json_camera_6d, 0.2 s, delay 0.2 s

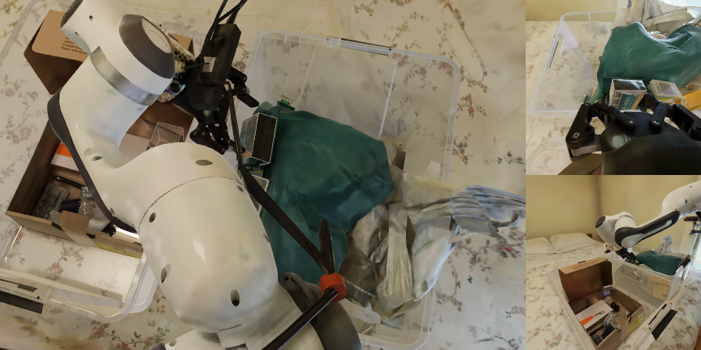R -24 -82 862, 64 40 66, -25 92 -31, 88. Camera 958, 0 -33 -94
{"arm": {"position": [-0.024, -0.082, 0.862], "rotation": [0.725, -0.040, -0.688, -0.246, 0.918, -0.312], "gripper": 0.088}}

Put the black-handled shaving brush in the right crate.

{"arm": {"position": [-0.058, -0.081, 0.805], "rotation": [0.769, 0.308, -0.560, -0.502, 0.834, -0.230], "gripper": 0.088}}
